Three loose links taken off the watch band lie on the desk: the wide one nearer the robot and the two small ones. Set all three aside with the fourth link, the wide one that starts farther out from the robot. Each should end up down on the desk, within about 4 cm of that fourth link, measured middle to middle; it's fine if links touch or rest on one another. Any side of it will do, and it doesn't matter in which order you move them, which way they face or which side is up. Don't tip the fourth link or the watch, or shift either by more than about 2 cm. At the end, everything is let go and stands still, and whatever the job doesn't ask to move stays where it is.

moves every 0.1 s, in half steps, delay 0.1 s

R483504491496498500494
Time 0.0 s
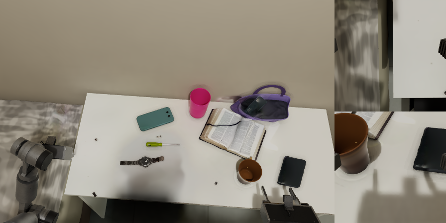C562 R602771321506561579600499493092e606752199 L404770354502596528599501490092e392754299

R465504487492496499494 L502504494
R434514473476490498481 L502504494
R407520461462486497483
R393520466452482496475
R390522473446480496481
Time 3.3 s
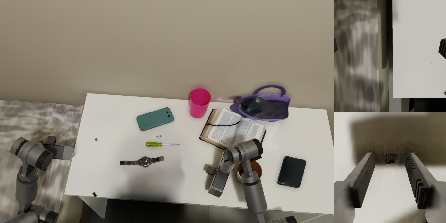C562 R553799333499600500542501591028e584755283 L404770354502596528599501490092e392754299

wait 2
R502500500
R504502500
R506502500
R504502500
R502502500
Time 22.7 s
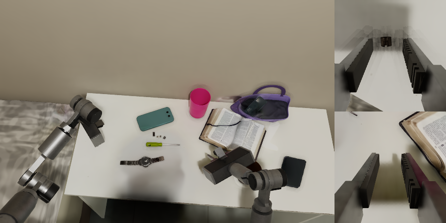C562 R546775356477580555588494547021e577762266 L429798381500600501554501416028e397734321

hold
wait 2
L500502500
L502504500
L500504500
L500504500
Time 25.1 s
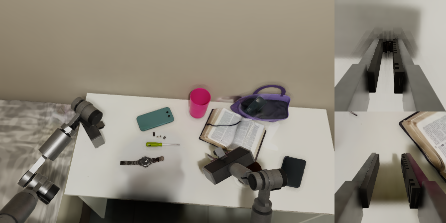C562 R546775356477580555588494547021e577762266 L429801381500600501553501415010e397735320

L500500500500500500491
L500500500500500500491
L500492500
L500484500
L500470500
L500460500
L500476502
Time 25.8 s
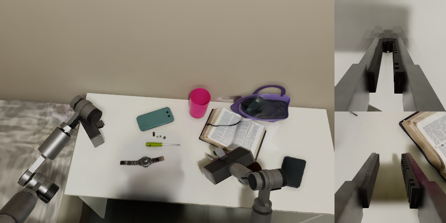C562 R546775356477580555588494547021e577762266 L429796381500600501553501415010e396734321

L500494502
hold
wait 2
L510484501502496500491
L520468502502494498491
L559458507506484496491
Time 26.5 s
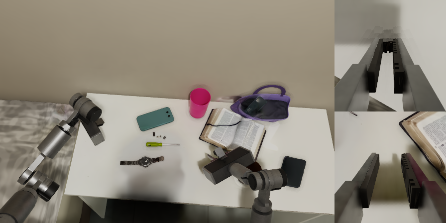C562 R546775356477580555588494547021e577762266 L431792381500600502555501416010e400733322

L591452511509474493491
L615470513513466489491
L626490514515460489491
L629498512515460489491
L629498514515458487491
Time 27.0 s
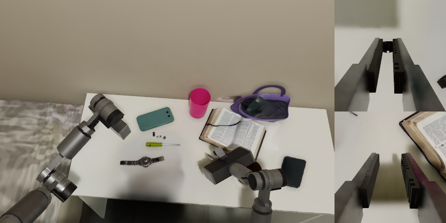C562 R546775356477580555588494547021e577762266 L460785385507599515580504440010e416732321

L629500514515458487491
L631500514515462489491
L625510512511470491491
L619518511509476493491
L579540508506488498491
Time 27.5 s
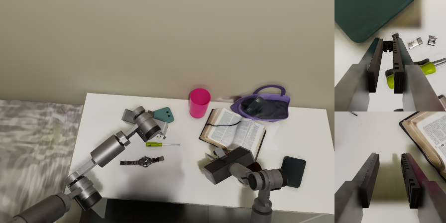C562 R546775356477580555588494547021e577762266 L493788388509595529596500471010e436728317

L542560505
L514552501
L506530500
L502516500500500500514
L500506500500500500511
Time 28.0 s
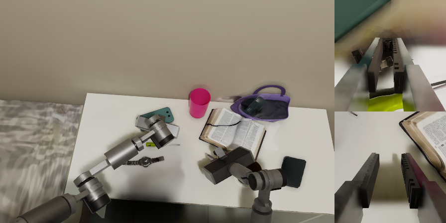C562 R546775356477580555588494547021e577762266 L499798389509595530596500471014e443724315

L500502500500500500506
hold
hold
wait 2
L500482500
L500464500
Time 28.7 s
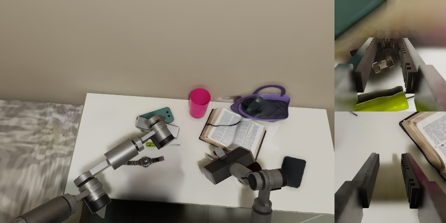C562 R546775356477580555588494547021e577762266 L499798389509595530596500471021e443725315

L493434485500500500526
L486412469500500500526
L483422461500500500530
L481436457500500500517
L486458469500500500506e482512501
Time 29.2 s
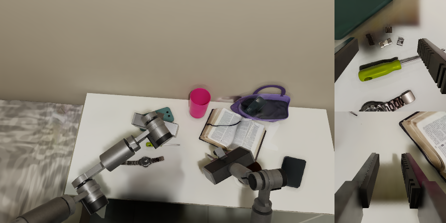C562 R546775356477580555588494547021e577762266 L496780382509595530596500471057e441728315

L490476481e487504507
L495488490
L500496498
hold
hold
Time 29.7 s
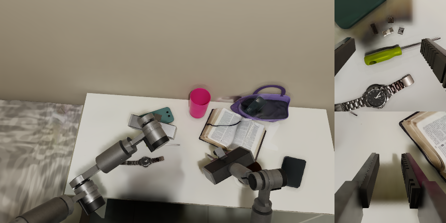C562 R546775356477580555588494547021e577762266 L495775379509595530596500471060e439729315

hold
hold
hold
hold
hold
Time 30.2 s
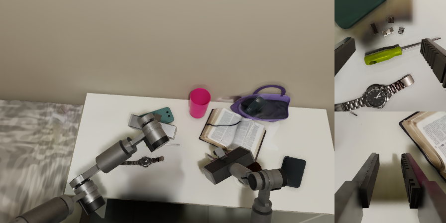C562 R546775356477580555588494547021e577762266 L495775379509595530596500471060e439729315

hold
hold
hold
hold
hold
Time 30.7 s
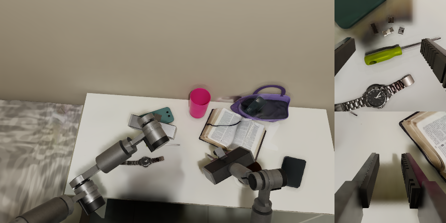C562 R546775356477580555588494547021e577762266 L495775379509595530596500471060e439729315

done
